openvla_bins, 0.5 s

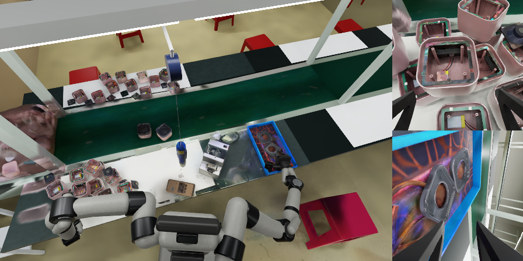R 494 143 1311, -8 -56 82, -3 -83 -56, 35. L -613 361 1140, -20 -37 91, 97 -19 13, 88. Camera 1304, 2 -51 -86

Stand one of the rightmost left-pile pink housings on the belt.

128 126 117 128 128 128 102 123 134 128 128 126 123 254
